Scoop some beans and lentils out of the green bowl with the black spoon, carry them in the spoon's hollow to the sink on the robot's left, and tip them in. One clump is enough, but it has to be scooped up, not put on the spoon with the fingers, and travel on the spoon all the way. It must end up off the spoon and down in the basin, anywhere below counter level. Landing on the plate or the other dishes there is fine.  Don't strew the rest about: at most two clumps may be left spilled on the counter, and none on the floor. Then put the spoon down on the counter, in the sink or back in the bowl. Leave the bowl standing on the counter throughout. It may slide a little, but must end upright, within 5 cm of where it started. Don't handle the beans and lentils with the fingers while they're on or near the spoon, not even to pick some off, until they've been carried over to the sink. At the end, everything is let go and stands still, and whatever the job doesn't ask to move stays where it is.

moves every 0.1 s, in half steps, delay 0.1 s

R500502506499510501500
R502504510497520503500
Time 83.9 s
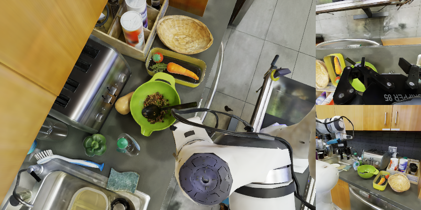C577 R528664252514598514454519413087e633562245

R502506518493536505500
R505510524490546508500
R506510527489554509500
R506510527489556509500
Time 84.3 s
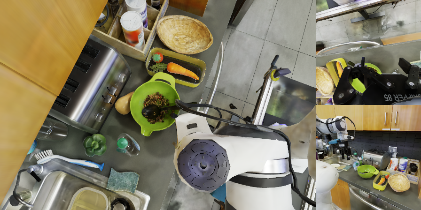C577 R528665255515599508439515422087e633562245

R504508525491556510494
R504508525491558510494
R505506524492558512494
R507506525491558513500
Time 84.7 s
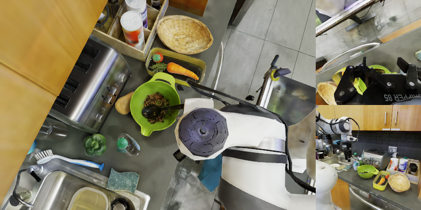C577 R528666259513599499420510441081e633562244

R507506525491558513500
R508506524492558512500
R508506524492558512500
R507504522492558512500
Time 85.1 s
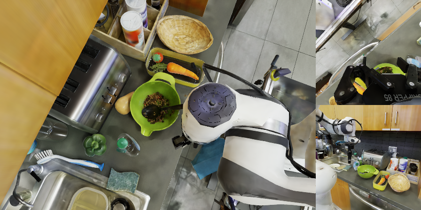C577 R529668262509599492407505464080e634563243

R505504524492558512500
R507504525492560512500
R507504525492560512494
R508506524492560512494
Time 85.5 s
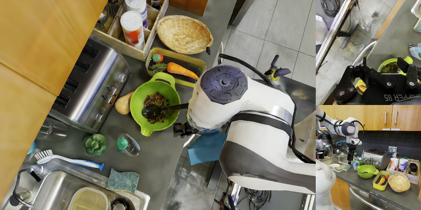C577 R529669265502599486400501491079e636564241

R508506524492558512494
R507504525492558512500
R508504526492560512500
R508504526492560512500
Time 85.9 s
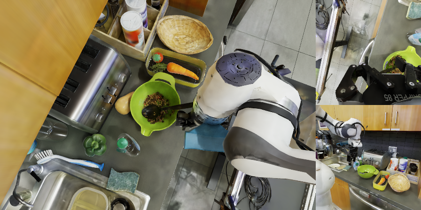C577 R530670268494598482402498518073e639565238

R508504526492560512500
R508504526492560512500
R507504528493560510500
R509504529493560510500
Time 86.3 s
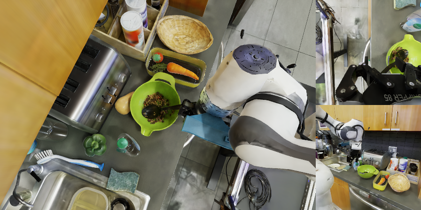C577 R530671272485597480411496545073e641567235

R507506531493558510494
R507506531492558512494
R509508532492560512494
R510510533493560510500e516526452
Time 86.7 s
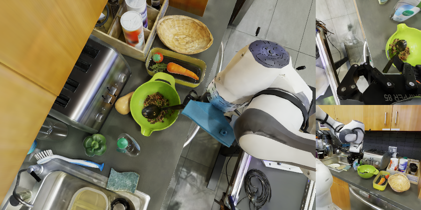C577 R530672276476595481426495568067e642568231

R510514533493560510500e512524451
R510516536493560510500
R510518536495560509500
R509520538493560507500
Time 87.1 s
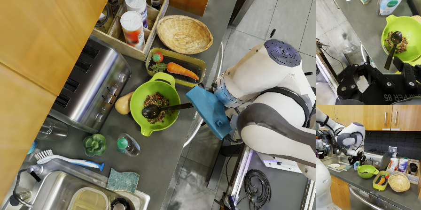C577 R531675280468593484448497585066e643570228

R509520538493558507494
R510520536493556507494
R509514529496544507500
R507512525497538506500e496514469
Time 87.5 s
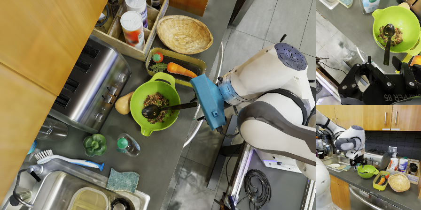C577 R532678285462592489471500596060e642571225

R507508522497534506500e491514465
R505508524497534506500
R507506525499532504500
R507506525499532504500
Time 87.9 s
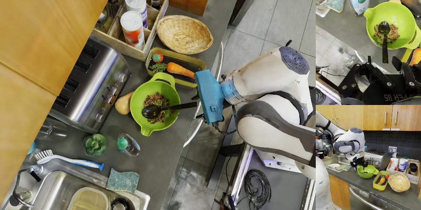C577 R532680287459591492485502599060e639572221

R508506524499530504500
R508504518499524504500
R508500512500516503500
R507496507500510503500
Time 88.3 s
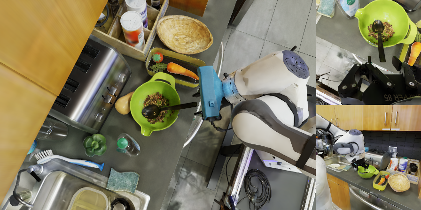C577 R532682290457590497497502600060e634574214

R504494501
R506496500e508512488
R506496500e510508492
R504496501e510504498
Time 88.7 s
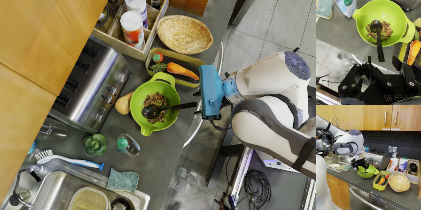C577 R533681290457590497499503600060e633576211

R503498500e510498507
hold
Re506492514
Re507490517
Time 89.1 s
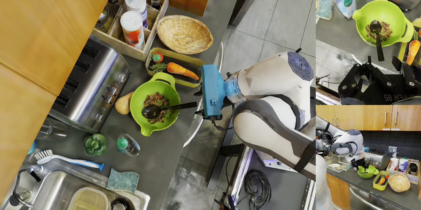C577 R533681290456590498500502600060e633578209

Re505488518
Re505488518
Re505488518
Re505488518
Re505488518
Re505488518
R490516505501498499493
R482532508503496500493
R475550513503494500488
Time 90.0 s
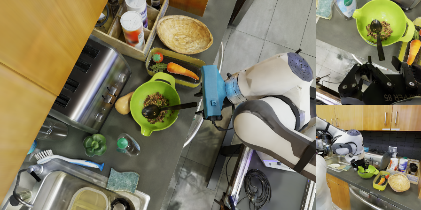C577 R533682290456590498500502600052e632576211

R470562516504492501494
R465564514503494500490
R464562510
R466550507500498497492
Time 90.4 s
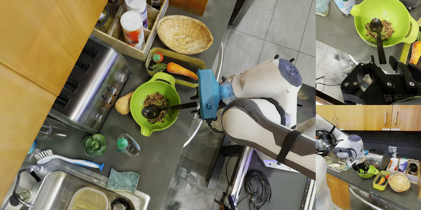C577 R530690291455589499497500600041e624570218

R468538506
R475524507499498499492
R481512507
R486506509
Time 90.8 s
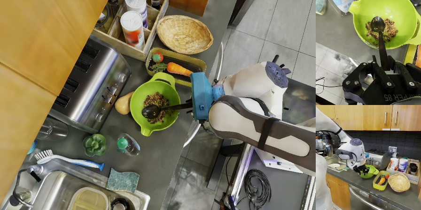C577 R528695290456590497497502600033e617565226

R489502509
R491500510
R492498512
R493500507
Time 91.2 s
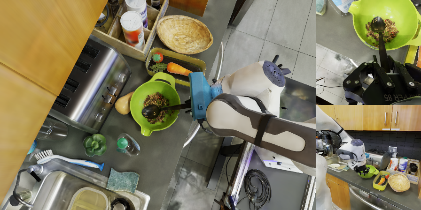C577 R527695291456590497497502600033e616564228

R496500504
hold
hold
R500500503501500501467
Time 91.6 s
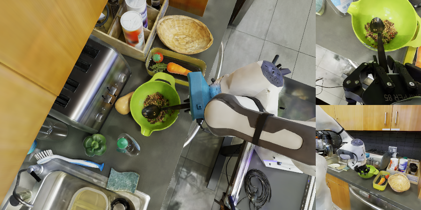C577 R526695291456590498496501600033e615564229

R501498501501500501467
R500498500500500500470
R501500499500500500480
R501500499500500500482
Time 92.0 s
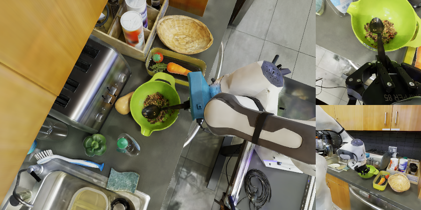C577 R526695292456590498496500600019e615564230

R501500499500500500482
R501500499500500500482
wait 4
R498486509501492493490
R494472519502484489490
R489450533503474481490
R485434543503470476490
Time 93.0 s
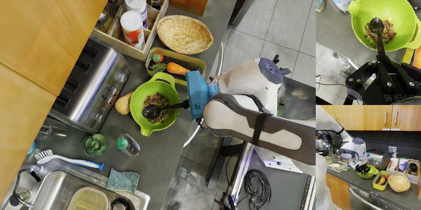C577 R526693294460592496488499599019e614564229

R483424549504466471490
R483422549507466468490
R483432536511466467490e462510482
R484440526514468464490
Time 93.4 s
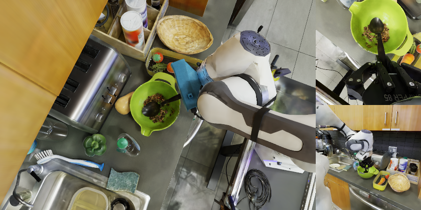C577 R522682301473596494468497595019e611565228

R485452513518470462490
R488458505524472462490
R486462501525472463490
R489464501526472462490
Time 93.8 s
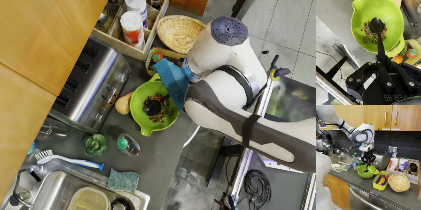C577 R518676302489599501451494587019e607565227

R490464505526474462490
R490462508528474460490
R489460509529474462490
R489460509529474462490
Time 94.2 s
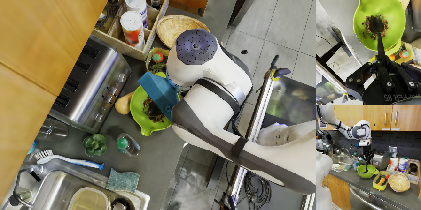C577 R515671302504599513436492576019e603567225

R489460509529474462490
R489458512529474462490
R489458512529474462490
R486456512531474463490
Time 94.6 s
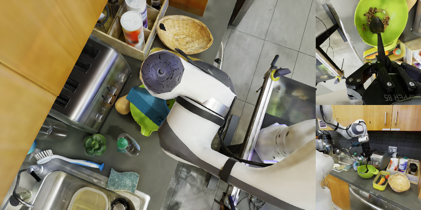C577 R512666303516595528423495563019e600568224

R489462512527478468490
R492466512523482472490
R501474511516488479490
R506482514511494485490
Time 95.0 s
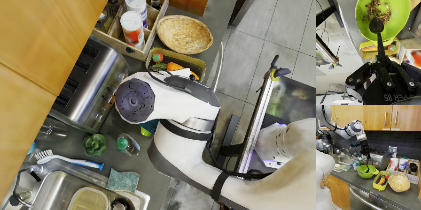C577 R509662302523589539416498554019e597569223

R511486512508498488490
R512490514507500490490
R511490512508500491490
R512492511508500491490
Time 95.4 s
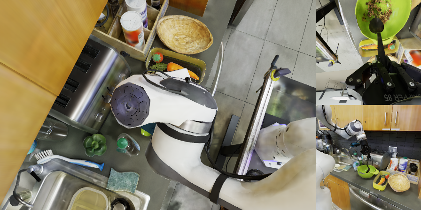C577 R509661303524589540415499553018e596569223

R509492508507500493490
R506494505504500496490
R503496503
hold
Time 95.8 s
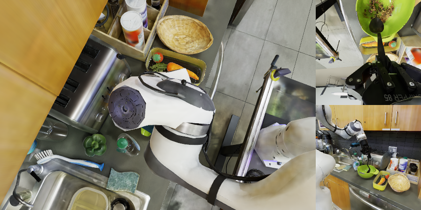C577 R510660304527587542415500553018e595570222

hold
hold
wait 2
R499514499506502497490
R498524496511504494490
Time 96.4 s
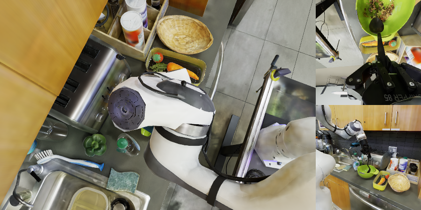C577 R510660304527586543415500553018e594571221

R501536499515504492490
R503542503515506495490
R506538514509506502490
R511534524499506510490
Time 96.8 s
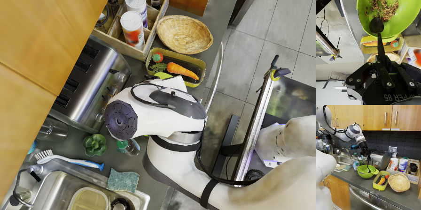C577 R511666304532583546416502554018e592572220

R513536533485504519490
R517540537473504524490
R519548533460502529490
R520554526452500532490
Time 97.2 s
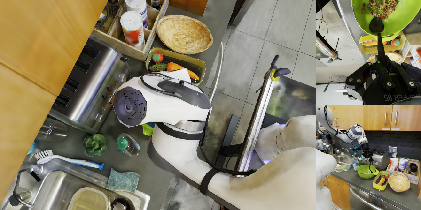C577 R514668311527587541417500555018e592570223

R513564512449500535490
R510570501447500535490
R496574480451500534490
R484572464452500532490
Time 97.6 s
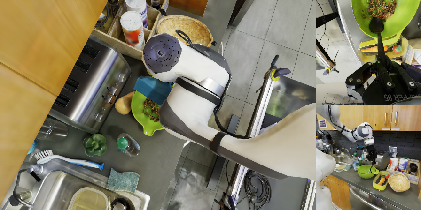C577 R517674315514597520417501556018e596565234

R478568459452500532490
R480564460452500532490
R486560471452500532490
R489558479452502532490
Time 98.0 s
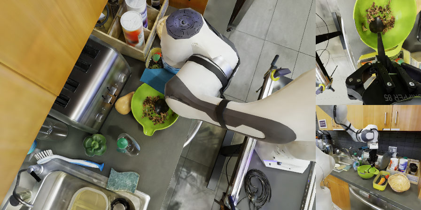C577 R515681312500600498416501554018e598562246

R494556486452502532490
R495554490452502532490
R495554490452502532490
R497552489451504531490
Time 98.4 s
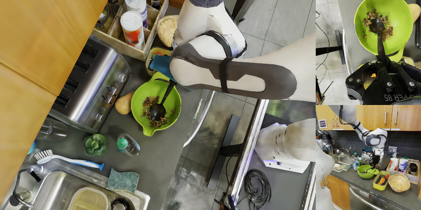C577 R515686313485596476416500554018e599561258

R496546486449504529490
R496538486448502528490
R497520494450502528490
R499506504453504525490
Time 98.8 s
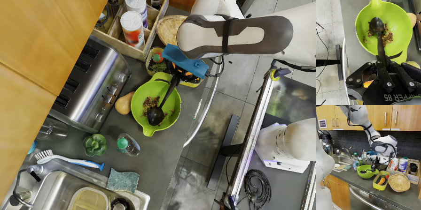C577 R517691312472585456415500553018e599561271

R500476508464504519490
R499450507472504513490
R496438502483504507490
R496434496492504503490
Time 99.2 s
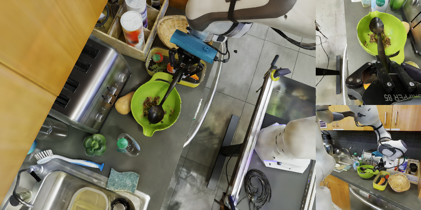C577 R517685316465575444415500553018e601562278

R499454489496504499490
R504474487497506497490
R506492484496506496490
R505500486496508496490
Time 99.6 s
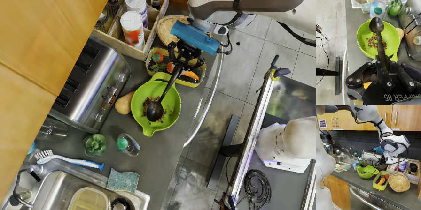C577 R516679316465575444414499552018e601562275

R505506486493508496490
R505506486493508496490
R506506487494508495490
R505506488496506496490
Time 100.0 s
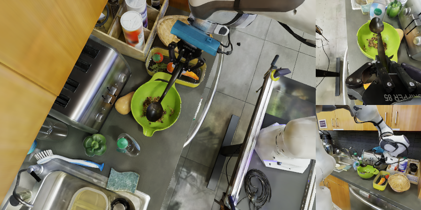C577 R517679315464574443416500554018e601562274

R502504491
R500500494
hold
hold
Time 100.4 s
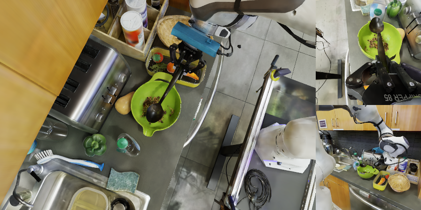C577 R517680314464574443416502555018e601562274

hold
hold
hold
hold
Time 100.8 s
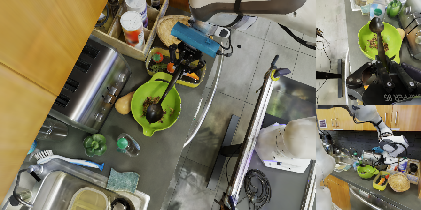C577 R517679314464574443416502555018e601561272

hold
R500496500508500497490
R499490501517500491490
R497480500527500482490
R497476500540500474490
R500472500548500468490
R503472500551500465490
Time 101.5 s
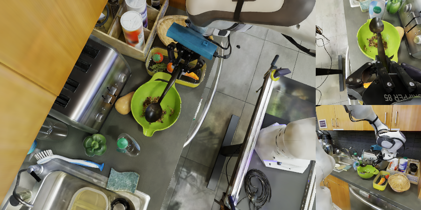C577 R515675314471583453417503556018e600561264

R506472503553500465490
R507472507553502465490
R507476507552502466490
R506476508554500468490
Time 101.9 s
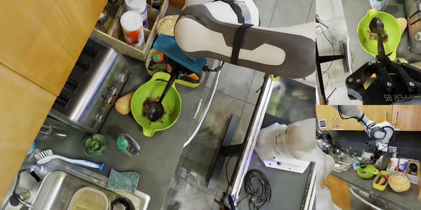C577 R515670312486595474418504557018e600561249

R503480508554500468490
R500480506552500469490
R497480506554500470490
R493476507552498472490
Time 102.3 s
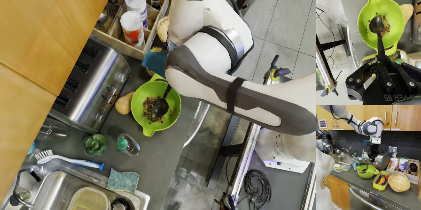C577 R516667310502600497419503558018e600563236

R491476510552498472490e481524440
R489474512552498472490e475528445
R486494509547498472490
R482514505543498474490
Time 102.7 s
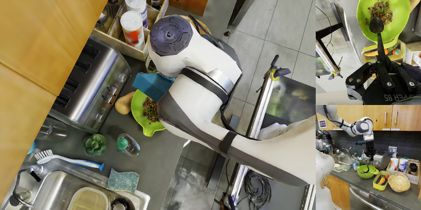C577 R515664309516596521419500559018e598567227

R488532511532498480490
R491540519521496486490
R492538530504496498490
R495540538490496508490
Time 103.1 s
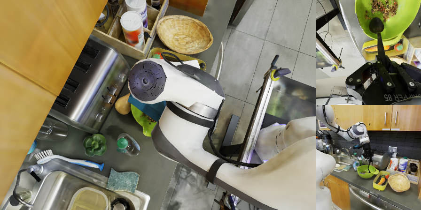C577 R516670308524591533420500560018e595570223

R496544537475494518490
R493552532462492525490
R487558515453490528490
R479562497452490529490
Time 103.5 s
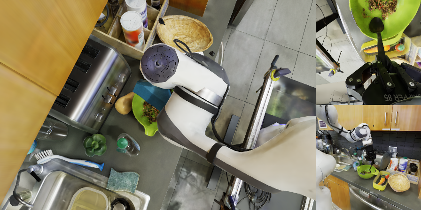C577 R518674314517596523421499561018e594567229

R469564477451490531490
R463562469452490532490
R465556473451490534490
R471552482451490534490
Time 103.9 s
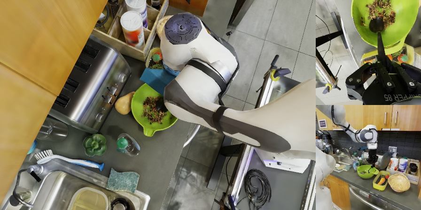C577 R517682311503600500421502561018e596563242

R475548491451490534490
R477546498451490536490
R479546502451490536490
R481544507452492538490
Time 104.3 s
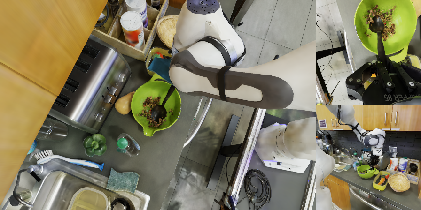C577 R517687311488597477420504560018e598561255

R480538504452492535490
R480532504452492535490
R482514511452492535490
R483498519452494535490
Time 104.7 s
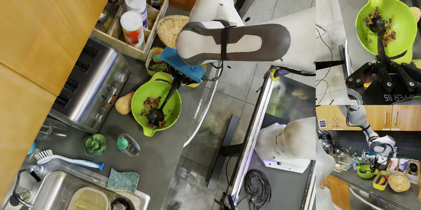C577 R518693310475587457419506558018e599561270

R486466528462494530490
R486442530472496526490
R486426525484496518490
R487418518495494512490
